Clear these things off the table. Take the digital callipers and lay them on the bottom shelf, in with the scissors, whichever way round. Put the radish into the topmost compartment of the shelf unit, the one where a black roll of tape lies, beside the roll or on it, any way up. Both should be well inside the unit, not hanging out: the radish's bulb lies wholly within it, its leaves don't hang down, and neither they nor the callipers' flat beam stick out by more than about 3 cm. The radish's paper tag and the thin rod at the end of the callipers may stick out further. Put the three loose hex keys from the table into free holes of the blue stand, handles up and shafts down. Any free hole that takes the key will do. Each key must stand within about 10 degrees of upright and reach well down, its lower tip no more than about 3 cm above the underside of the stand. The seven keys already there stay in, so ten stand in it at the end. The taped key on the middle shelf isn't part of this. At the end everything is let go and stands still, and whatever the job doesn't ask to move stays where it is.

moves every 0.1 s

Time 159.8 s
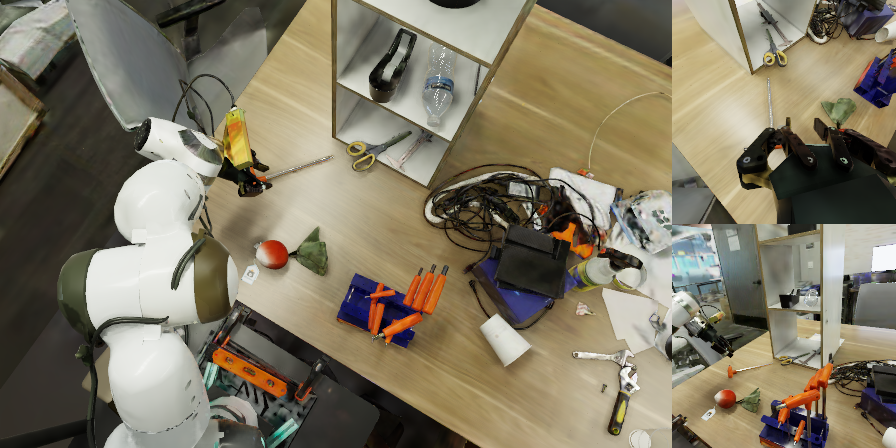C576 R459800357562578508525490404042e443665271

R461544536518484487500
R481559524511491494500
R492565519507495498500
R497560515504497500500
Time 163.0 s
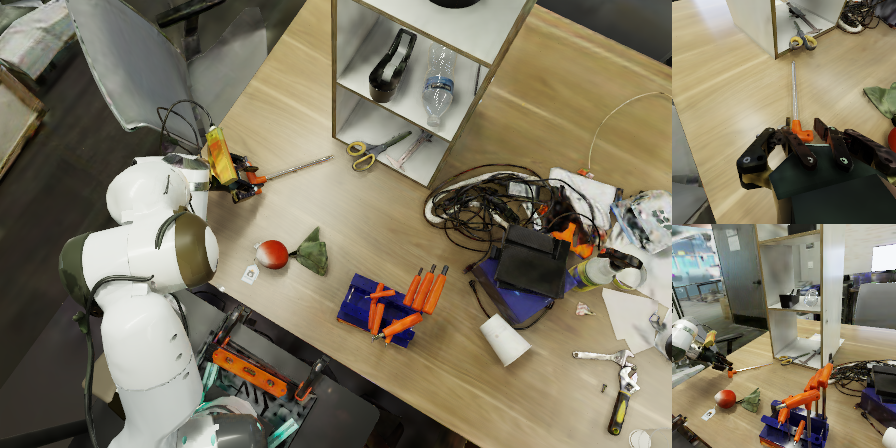C576 R453824365567571524535500406042e433683282

R513510508
R514514511
R511519511
R508522510
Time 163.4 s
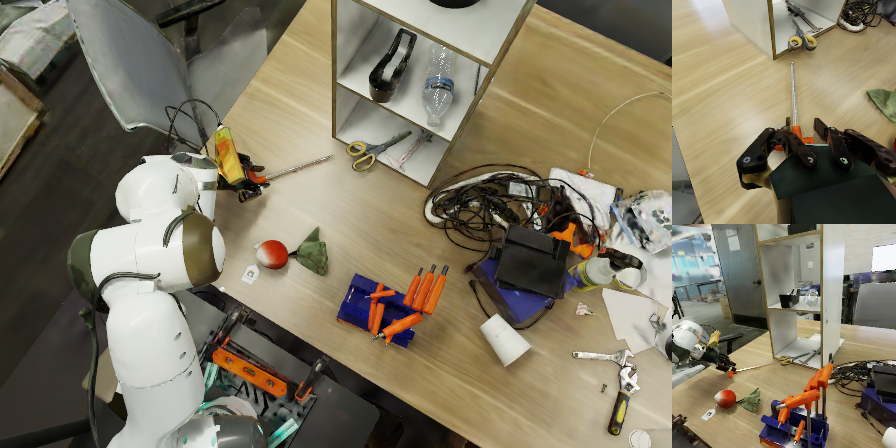C576 R457826366566571524534500406042e435685283

R503522509
R501520508
R500517508
R500514507
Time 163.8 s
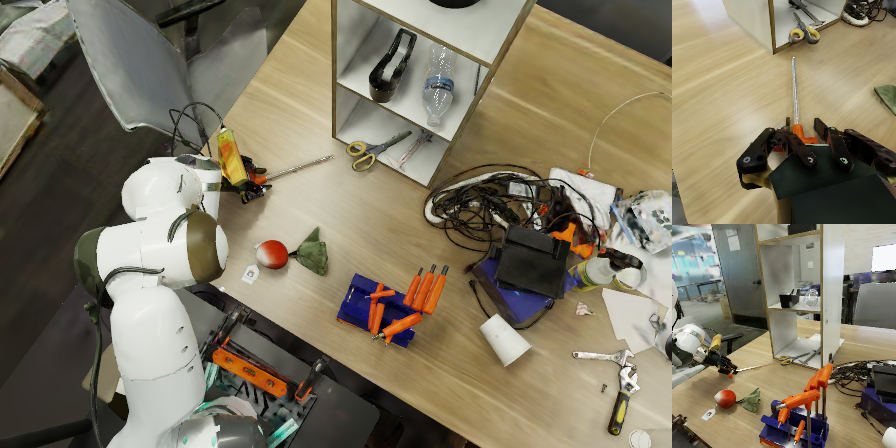C576 R457831366566571523534499406042e435688285

R500510507
R500507507
R500505506
R500504506
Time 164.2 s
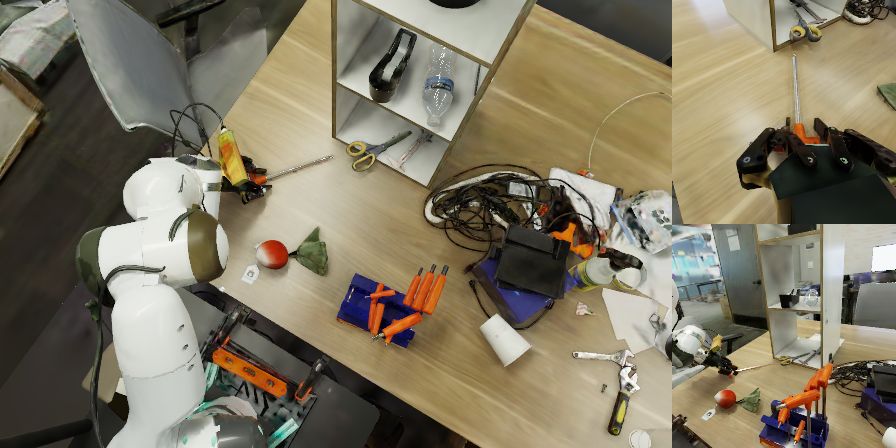C576 R457832367566571524535499406042e435690285

R500504506501499500460
R500504505501499500460
R501504504501499500461
R501503503501500499471
